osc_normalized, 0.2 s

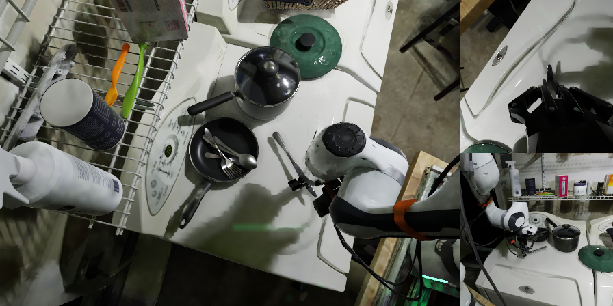R 402 7 40, -7 3 -100, 54 84 -1, 18. Camera 522 235 843, 13 -23 -96, -87 -50 0

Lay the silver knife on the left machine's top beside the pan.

[-0.001, 0.001, -0.035, 0.003, 0.000, -0.005, 1.00]
